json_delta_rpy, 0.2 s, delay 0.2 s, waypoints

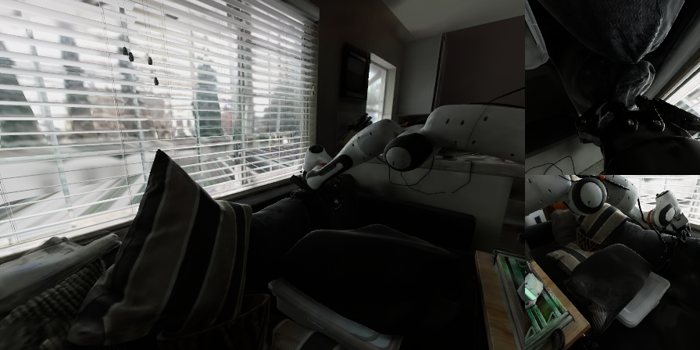R 849 -337 482, 43 -42 -80, 90 12 42, 38. Camera 218 712 858, 66 -72 -22, -74 -67 -2

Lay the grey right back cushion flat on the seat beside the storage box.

{"arm": {"position": {"x": -18.8, "y": -24.3, "z": 84.0}, "rotation": {"roll": 5.8, "pitch": -4.4, "yaw": -3.6}, "grip": 0.00}}
